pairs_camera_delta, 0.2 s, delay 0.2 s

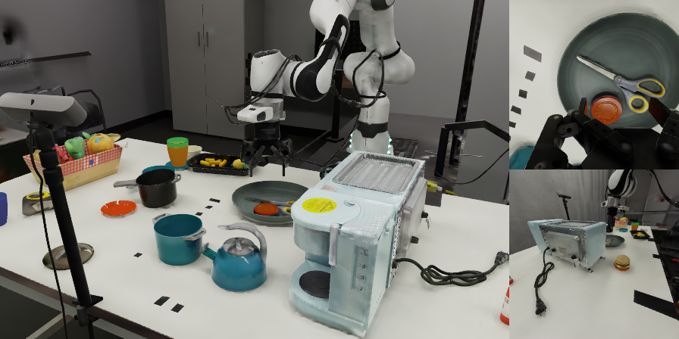R 36 19 1220, 2 95 30, 100 -3 4, 88. Camera 555, 0 -93 -36

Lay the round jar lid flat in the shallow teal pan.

position x=+13 y=-3 z=-6 rotation rx=-2.8 ry=-1.3 rz=+0.4
